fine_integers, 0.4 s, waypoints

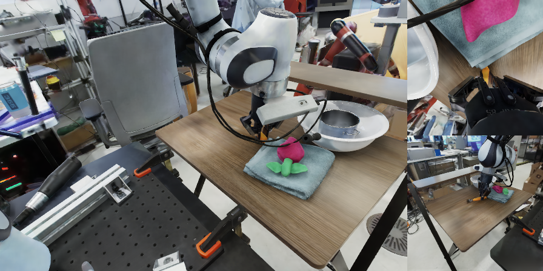R 617 67 15, 7 20 -98, -93 36 0, 20. Camera 187 -326 419, 42 72 -55, 80 -58 -14
61671,6738,1466,-16800,24398,1823,1993

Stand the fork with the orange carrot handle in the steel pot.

63205,5920,11123,-17706,24929,-10,0
